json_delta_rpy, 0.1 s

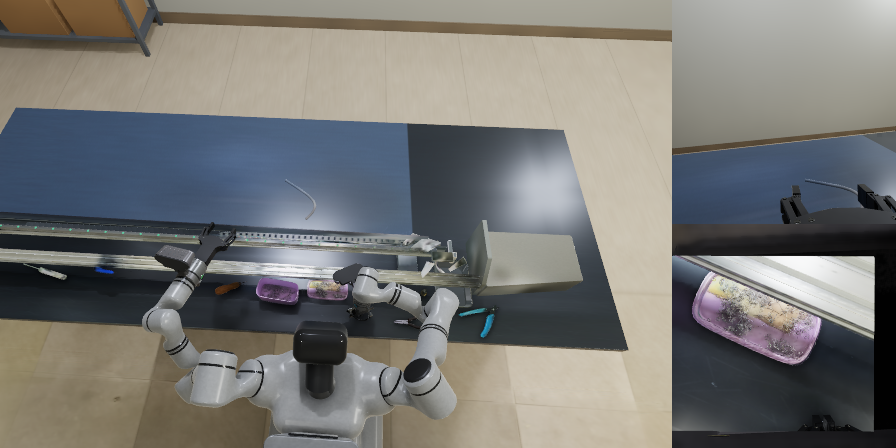R 258 -103 8, 0 0 -100, 40 -92 0, 5. L 427 337 269, 93 -23 -27, -24 -97 2, 66. Camera -95 -34 1325, 47 2 -88, 5 -100 0

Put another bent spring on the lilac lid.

{"right": {"position": {"x": -1.0, "y": -0.2, "z": 3.2}, "grip": 0.03}}
